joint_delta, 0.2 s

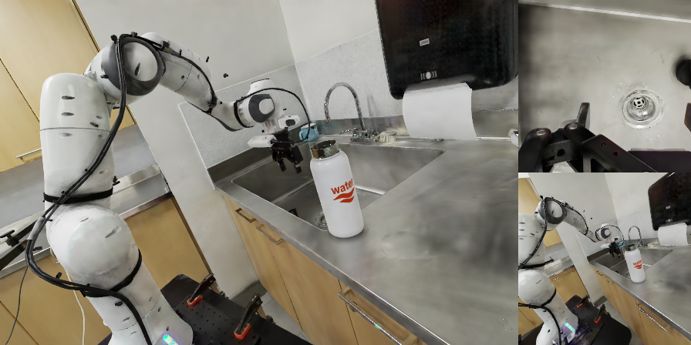R joints -2 23 2 -106 -2 130 17, 638 -8 323, 0 -2 -100, 29 96 -2, 88. Camera -63 -576 659, 66 69 -31, 60 -73 -33

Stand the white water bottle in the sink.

R466400487441522457455499
